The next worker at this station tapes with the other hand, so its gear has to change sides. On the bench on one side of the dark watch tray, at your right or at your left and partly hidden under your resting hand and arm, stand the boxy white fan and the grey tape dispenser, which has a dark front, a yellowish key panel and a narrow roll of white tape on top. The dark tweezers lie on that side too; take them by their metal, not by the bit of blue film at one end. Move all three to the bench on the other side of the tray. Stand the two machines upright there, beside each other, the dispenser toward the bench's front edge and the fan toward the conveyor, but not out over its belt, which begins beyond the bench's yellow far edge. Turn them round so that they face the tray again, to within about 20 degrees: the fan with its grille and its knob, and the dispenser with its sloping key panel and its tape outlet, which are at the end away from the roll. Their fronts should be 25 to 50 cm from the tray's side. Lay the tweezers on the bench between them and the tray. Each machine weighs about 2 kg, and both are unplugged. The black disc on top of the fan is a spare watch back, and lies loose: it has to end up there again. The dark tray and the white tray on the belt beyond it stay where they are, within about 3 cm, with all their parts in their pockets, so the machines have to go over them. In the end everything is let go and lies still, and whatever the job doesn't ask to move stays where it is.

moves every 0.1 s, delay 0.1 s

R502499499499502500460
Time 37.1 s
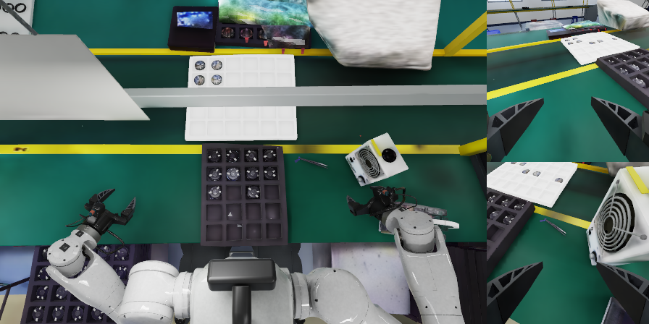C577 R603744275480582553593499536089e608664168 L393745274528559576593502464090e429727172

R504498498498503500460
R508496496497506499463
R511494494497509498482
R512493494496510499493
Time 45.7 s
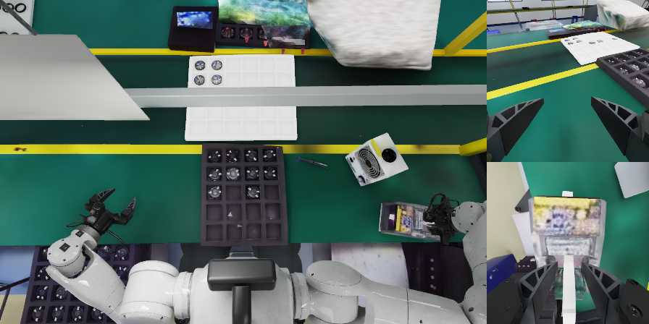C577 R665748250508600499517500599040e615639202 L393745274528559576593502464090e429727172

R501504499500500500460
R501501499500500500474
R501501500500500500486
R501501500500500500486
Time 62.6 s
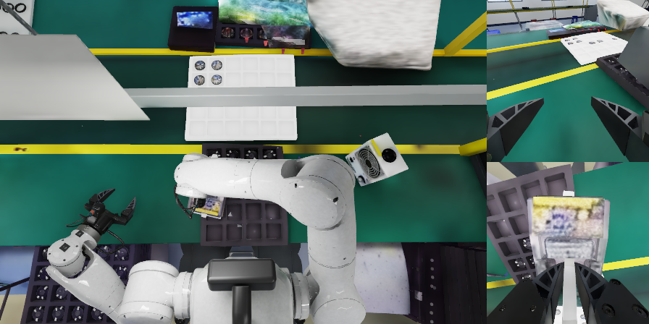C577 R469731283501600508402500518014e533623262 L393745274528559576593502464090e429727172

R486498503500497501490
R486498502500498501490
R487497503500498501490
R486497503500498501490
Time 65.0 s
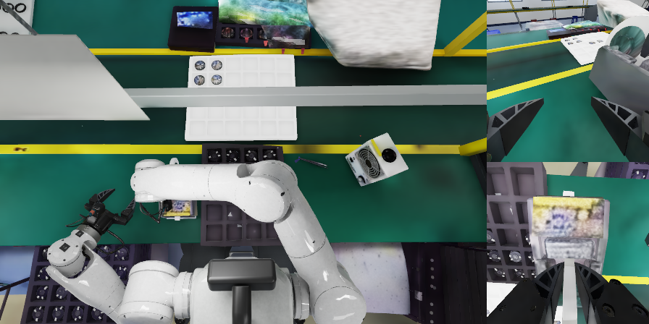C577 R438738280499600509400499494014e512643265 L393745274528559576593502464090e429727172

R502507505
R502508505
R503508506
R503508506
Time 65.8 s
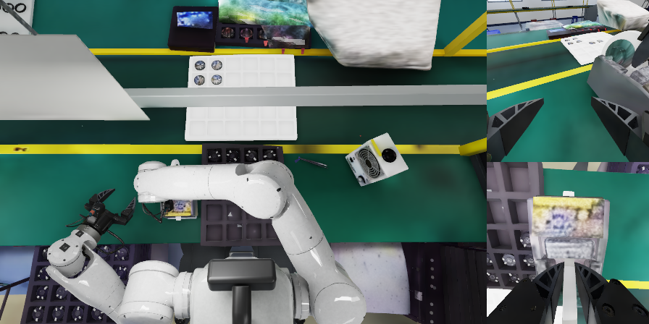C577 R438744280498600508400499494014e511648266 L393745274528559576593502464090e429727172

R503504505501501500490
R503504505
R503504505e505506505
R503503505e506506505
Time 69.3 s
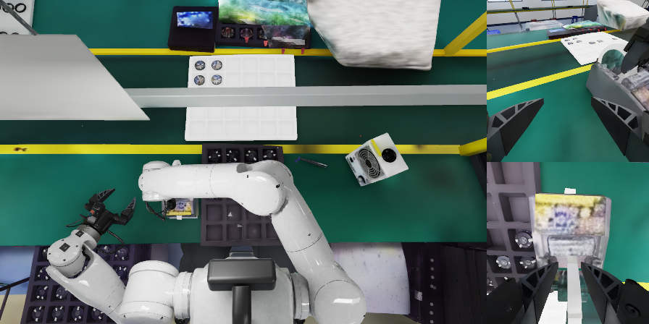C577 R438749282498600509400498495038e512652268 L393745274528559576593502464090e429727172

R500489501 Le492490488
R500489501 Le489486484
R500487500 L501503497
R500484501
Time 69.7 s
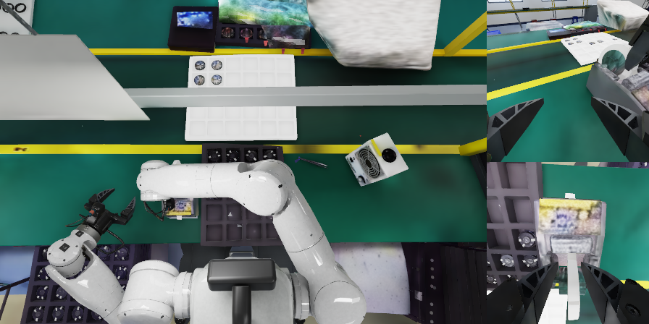C577 R439745282498600508400498495038e513650268 L393744274528559576593502464090e427724169

R501483501 Le490487487
R501483501 Le488484485
R500483501 L500502498
R500484501
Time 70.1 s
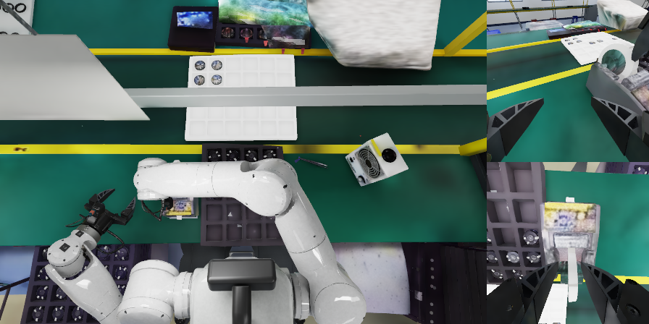C577 R439739282498600508400498495038e514647267 L393745274528559576593502464090e425721166

R500485500
R504486501500502500500 Le491488490
R508486501500504500500 Le491487489
R507489502500504500500 L500502498
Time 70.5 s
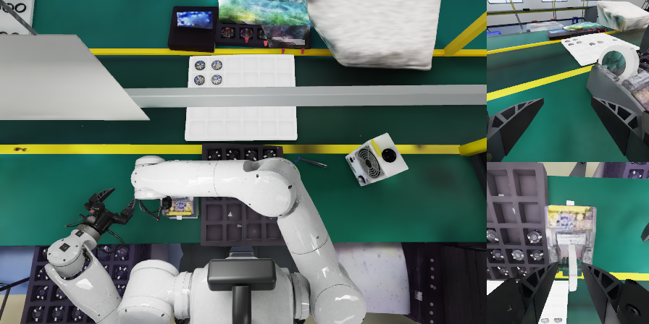C577 R440734282498600508400498496038e515644267 L393744274528559576593502464090e424719164

R509493501500505501500
R512495501500507501500
R515494502499508500500e512488500
R510495502499506500500e507490499
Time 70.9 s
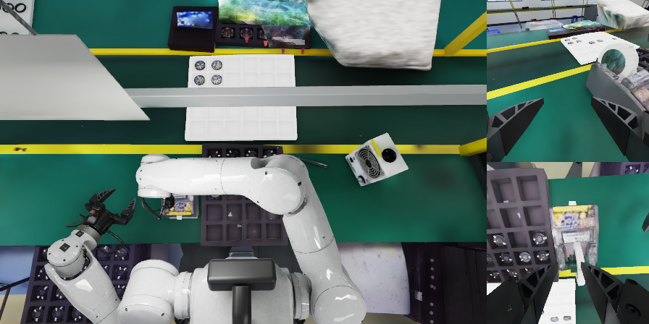C577 R444731282498600507400498505038e519642268 L393745274528559576593502464090e423718163

R511497504501506500540 Le495493495
R514499502500507501540 Le495493495
R516499502499508501537
R516498502499508501518
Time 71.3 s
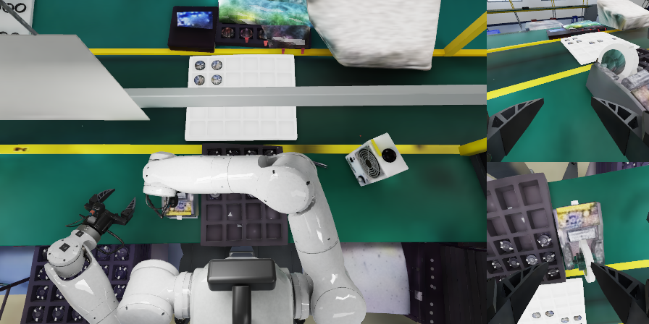C577 R449730282498600506401497514076e523639269 L393745274528559576593502464090e422716162

R515498502500508500508
R515498502500508500500
R515498502499508501500
R516498502499508501500
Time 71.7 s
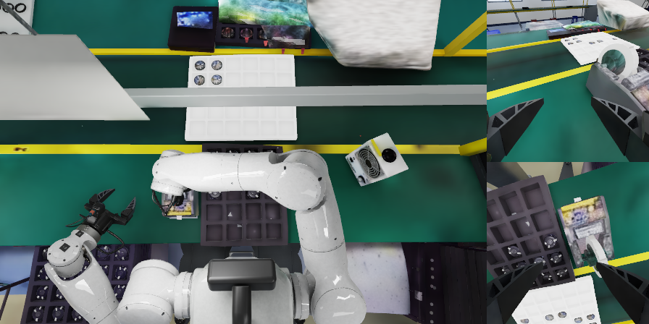C577 R454730283498600505403497526089e529637270 L393744274528559576593502464090e421716162

R516499502500508501500e512491499
R515499502500508500500e511490498
R516498503500508500500
R515498502499508501500
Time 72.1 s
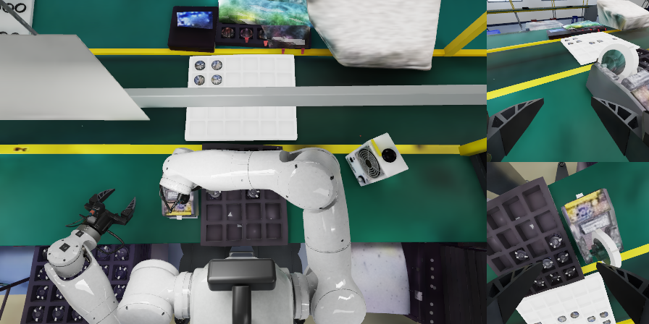C577 R460730283498600505407496536089e534635270 L393744274528559576593502464090e421716162

R516498502499508501500
R516498502500508501500
R515498502500508501500
R515499502500508500500e512493497 L503499502500501500460
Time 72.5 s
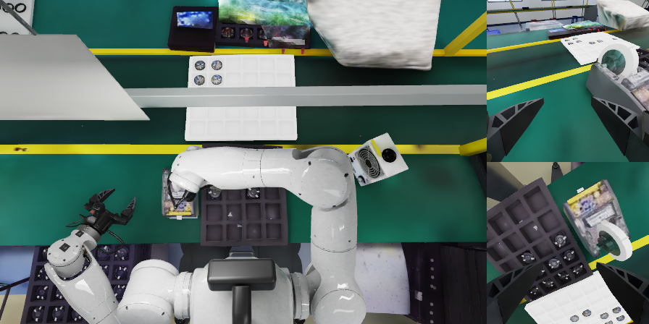C577 R467729284496600503412495548089e540634271 L393744274528559576593502464090e421716162

R515499502500508500500e512492497 L506498504499503500460e492495500
R516498502500508501500 L507497505499503500463e489494500
R512498502500506501500 L505498503499503501483
R512498502500506501500 L506498503499503501493
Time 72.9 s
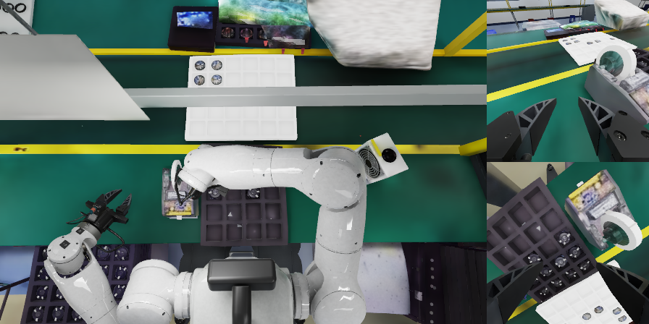C577 R473729284496600503418495557089e546632271 L394744276531560574592502461041e418715162

R513499502500507501500 L508497504499503501500
R516499502500508501500 L510496505499504501500
R516498502499508501500 L509496505499504501500
R515498502499508501500 L509496506499504500500
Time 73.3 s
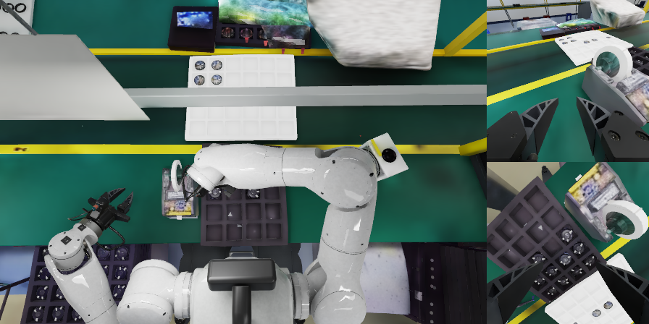C577 R477729285495600503423494564089e550632271 L397743277533561572590502457041e416714163

R515498502500508501500e513495496 L509496506499504500500
R515498501500508500500e513494495 L509495506499504501500
R516498502500508500500 L509495506499504501500
R516499502500508501500 L509495507499505501500
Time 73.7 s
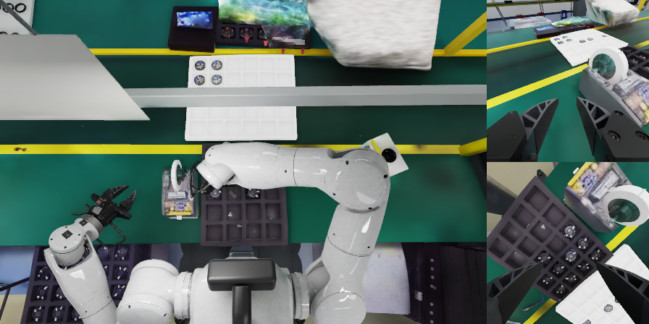C577 R484729285494600503432494573089e557631269 L400742279536563569588501452040e412713165

R516499502500508501500 L509495506499504501500
R515498502500508501500 L508495506499504501500
R515498502500508501500 L509496506499504501500
R516498502500508501500 L509496506500504501500
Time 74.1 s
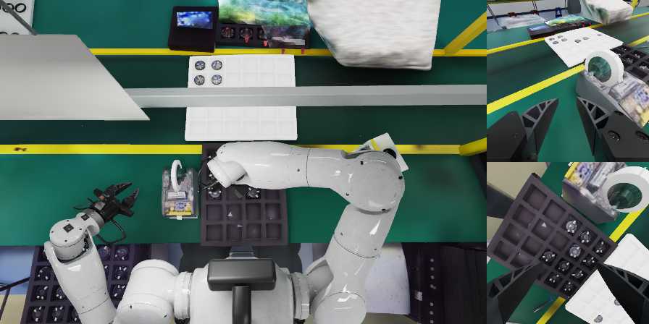C577 R489729286493600503440494580089e562631269 L403741281539564566586501448040e409712166

R516498501500509501500 L509496506500504501500e489494505
R515498501500509501500e513493492 L508495506499504501500e487493505
R515499501500508501500e511492491 L508496505498504501500
R516499503501507501500 L509496505499504501500
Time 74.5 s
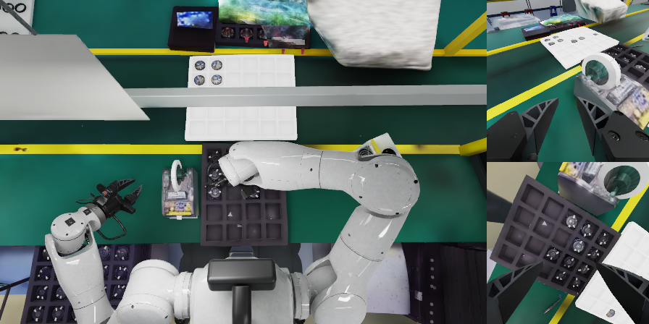C577 R495728286492600503450493586089e568631267 L406740283541566563583501444040e405710169

R516499502501508501500 L510495506500505500500
R516498501500508501500 L510495506499504500500
R515498501500508501500e511493490 L508496506499504501500
R515498502500508501500e509490489 L508495506500504501500
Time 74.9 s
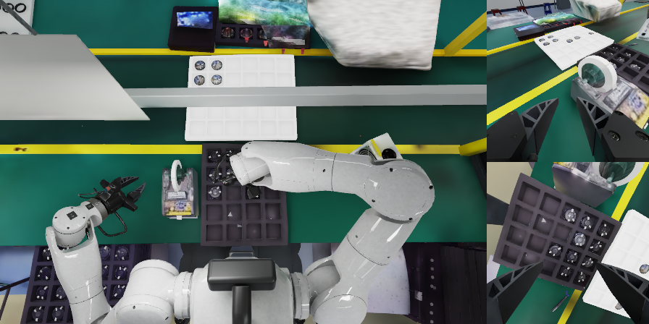C577 R501728287491599504460492591089e574630264 L409739285544567560580501440040e401709171

R516498503501508501500 L509495506500504501500
R516498502501508501500 L509495505499504501500
R516498501500508501500 L509495505499504501500e488492508
R515499502500508501500e507491488 L509495506499504500500
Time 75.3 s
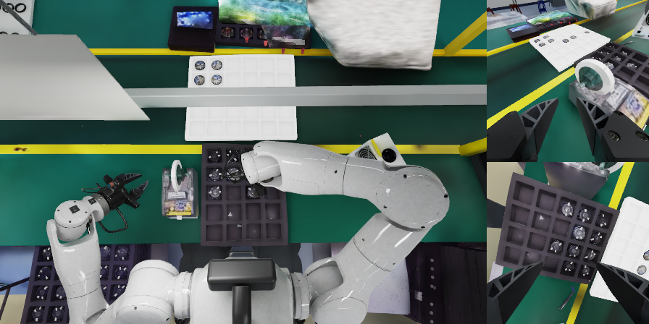C577 R507728288490599506470492595089e579628260 L412737287546568557577501436040e398708174

R515499502500508501500e505488487 L508497505499504501500
R516498503501507500500 L507497505499504501500
R516498502501507501500 L508496506499504501500
R516498502501508501500 L508496506499504501500
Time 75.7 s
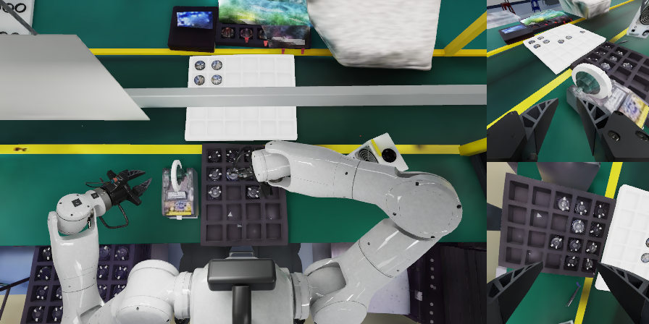C577 R513727288489599507481491598089e582626256 L415736289548570553573501432040e394705178

R515499501500508501500e505490487 L508495506500504501500
R515498502500508501500e501487486 L508495506499504501500
R517498503501507500500 L508495505499503501500
R515499502501507501500 L508495506499504501500
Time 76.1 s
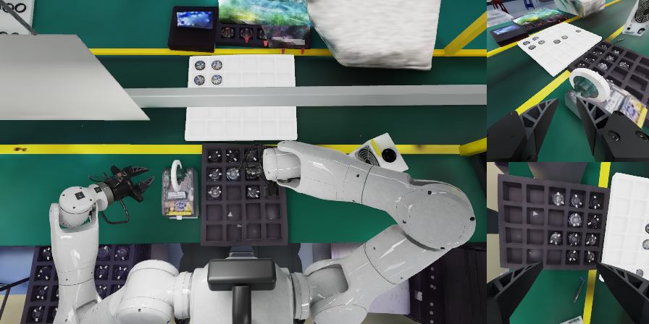C577 R519727289488599508492491599089e585624252 L418735291550571549570501428040e390704182

R515499502501508501500 L509495506499504501500
R515498502500508501500e503491487 L508495506499504501500
R515498502500507501500e500488486 L508495505499504502500
R517498503501507500500 L508496504499505502500e488486512
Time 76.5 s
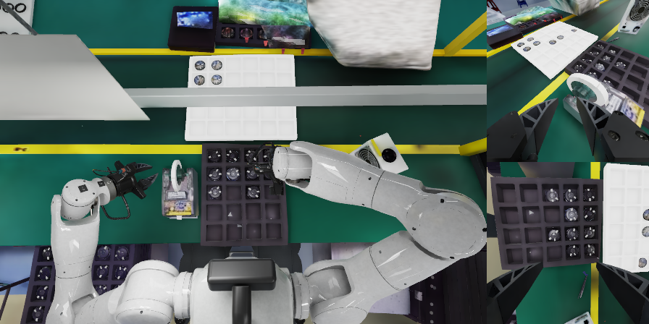C577 R524727290487599510503490600089e589623248 L422734293551573545566500425040e387701186

R515499502501507500500 L509495504498505503500e488484513
R515498502501508501500 L507498503497505504500
R515498502501508501500e502492487 L508496504498505503500
R512499501500506501500e496489489 L506496504499504502500
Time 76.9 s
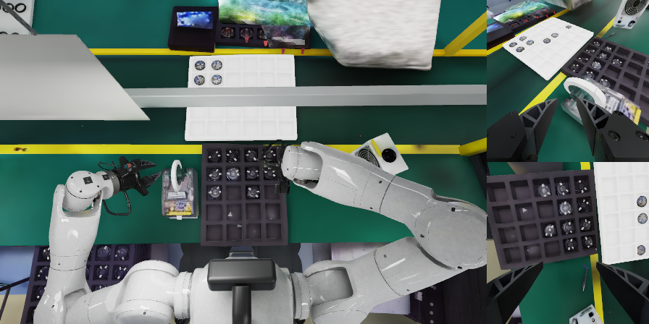C577 R530726291488598512513490599089e592622244 L425733294552576539560500420040e383696192

R513499502501505500500 L506496502498505504500
R514499502501506500500 L507496500496506506500
R515498502501507500500 L508495500496507507500
R511498502500505500500e499493492 L505496501497505506500
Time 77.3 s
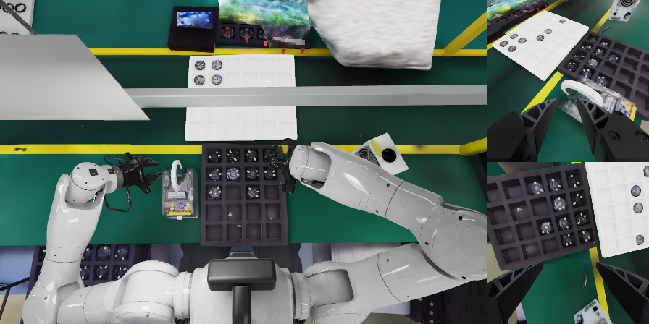C577 R535726292488598514522489597089e592620240 L428732295549581532554500416040e379690197

R511498502500506501500e497492491 L504496499497505507500e492475515
R514498503501507500500 L504497497496506508500
R515498503502507501500 L504498495495507510500
R511499501501505501500 L504499496497505507500
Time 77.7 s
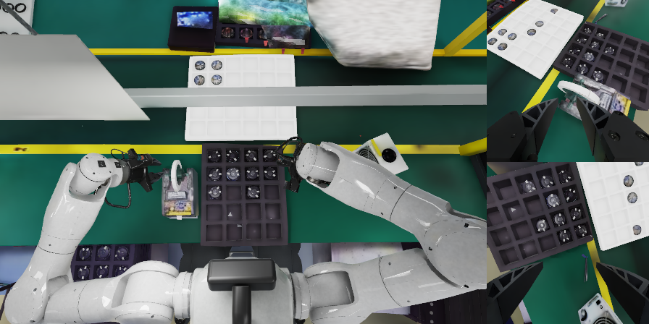C577 R540726293488598516530488595089e593619237 L429731294543587523548500412040e376680204

R511499501500505501500e498495492 L504497497498505507500
R513498502500506500500e497493492 L505497496497506509500
R516498504501507500500 L505496496496507510500
R512498503501506500500 L503497497497505508500
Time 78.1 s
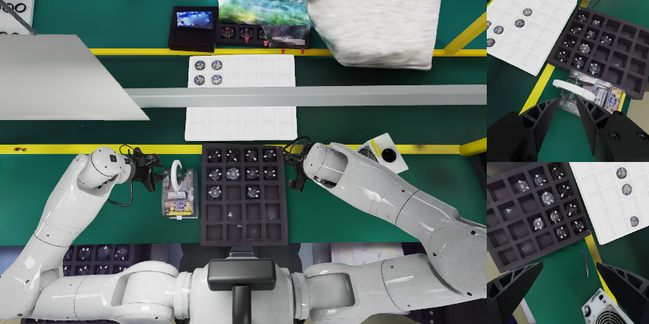C577 R545726293489598517537489592089e594618233 L431731292535592516541500409040e375670210

R512498503501506500500 L502498497498505508500
R513498504501506501500e499495492 L504499496497506509500
R515498504501507501500e498495491 L505499494496507510500
R513498503501505500500 L504499496498506508500
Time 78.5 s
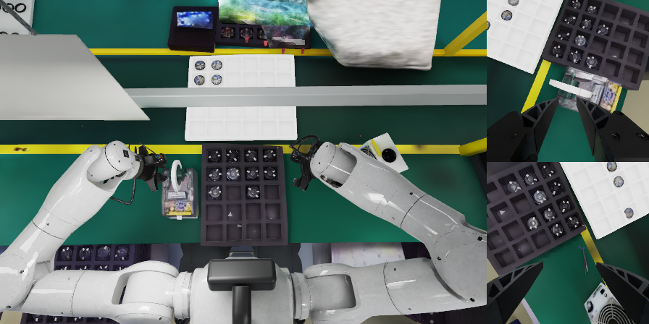C577 R550725294489598518545488588089e595618231 L432730291525596509535500406040e376658217

R512498503501505500500 L504498496498505508500
R513498503501506500500 L505498495498506509500
R515497504502507500500 L505498495498507510500
R511498503501506501500e498496493 L504499496498505508500
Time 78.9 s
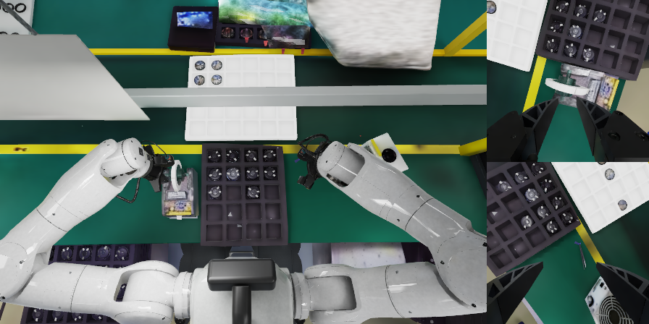C577 R555725295490597520552487584089e596618228 L434729289514599504527500404040e379649224

R511498502501506501500e497495494 L504498496498506508500e513476515
R515498503501506500500 L505498495498507509500
R516498504501507500500 L504497495499507511500
R511498503501505500500 L504498497499505508500
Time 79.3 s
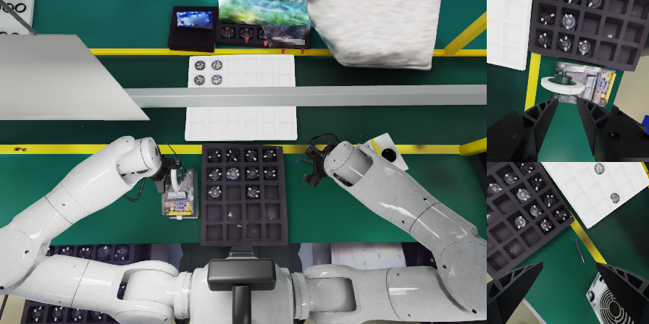C577 R560725296491597522560487579089e596617226 L435729288500600501519500402040e385638231

R511498503501505500500 L505499496499505507500e519476513
R514498503501506501500 L504498496499506509500e523472515
R516498504502507501500 L503496496499507512500
R512498503501506500500e497496496 L503497497500505508500
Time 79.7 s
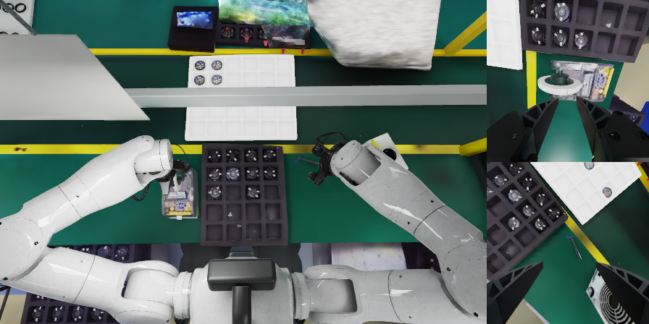C577 R565724297492597524565487575089e597617224 L437728286490600499513500401040e391631237

R511498502501506500500e495494497 L505499496500506508500
R514497504501506500500 L504498495499507509500e528476512
R516497504501507500500 L506498495499508510500e536472513
R511498503501505500500 L501497498500505509500
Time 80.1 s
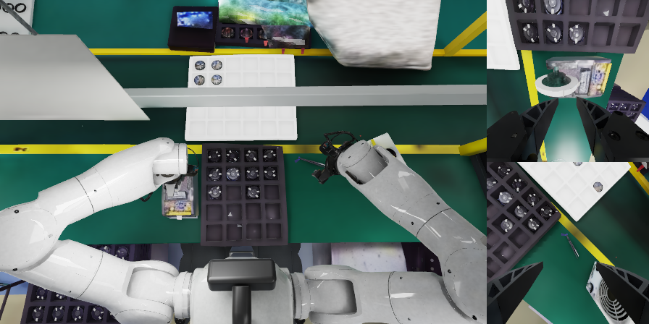C577 R570724298494597525572486568089e597617222 L439728285479598499504500400040e399624242

R511498502501505500500 L501498498501507505500
R514498503501506500500 L502499498501510503500
R515498504502507500500 L502499497501511503500e519482496
R515498503502507500500 L501499498500512501500e517482492
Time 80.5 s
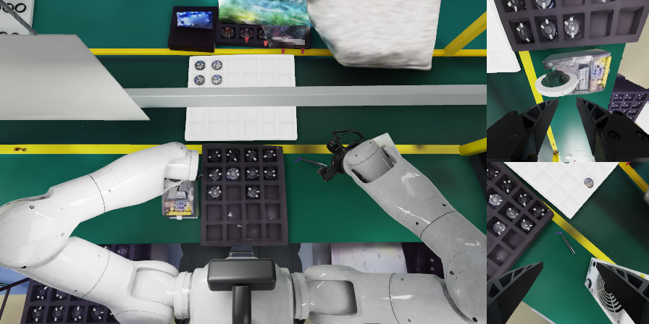C577 R574724299496596527577485562089e598617221 L439728284473596502493500400040e406619243

R515498503501506501500 L497498500500512500500
R516498503501506501500e498497497 L497499500500511498500
R512498502501505500500e497496498 L499500499500508499500
R512498502501504499500 L499500499500508499500
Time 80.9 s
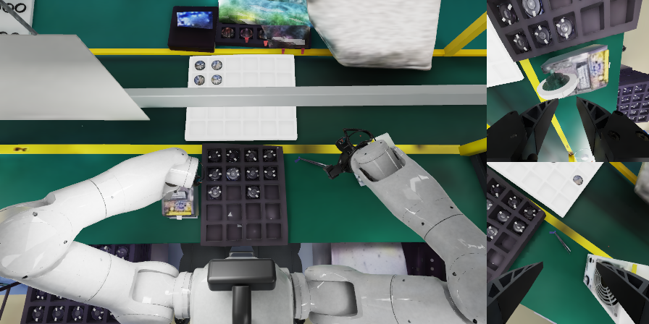C577 R580723300497596529582486555089e598617220 L439728284474596506477500403040e409615240

R514498503501504500500 L499501499499511498500
R516498504501504500500 L499500498499511498500
R511498503501503500500 L499500499500507498500
R511498503502503500500 L499500499500508498500
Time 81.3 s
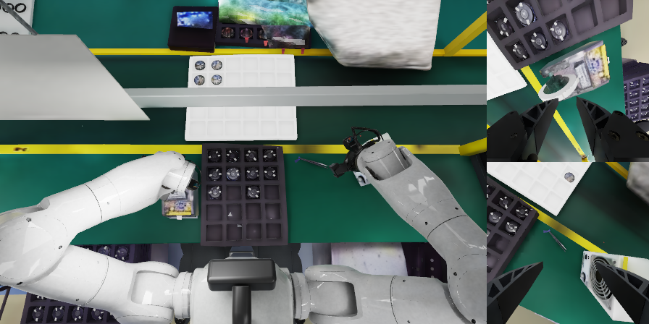C577 R585723301499596530585485551089e598617219 L439729284478597509464500407040e407615238

R513498503502503500500 L499500499499511498500
R515498503502503500500 L499500499499512498500
R511498503 L499500499500508499500
R511499503501502501500 L499500498499507499500
